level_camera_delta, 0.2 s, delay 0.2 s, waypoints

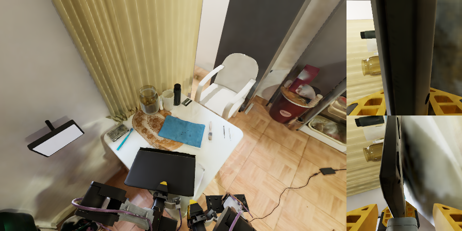R 87 820 108, -25 27 93, -8 95 -30, 49. L -44 823 196, 23 27 94, -4 96 -27, 25. Camera 888, 0 78 63, 100 0 0

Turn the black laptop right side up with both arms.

R519507475495506503501 L499512498511500498483
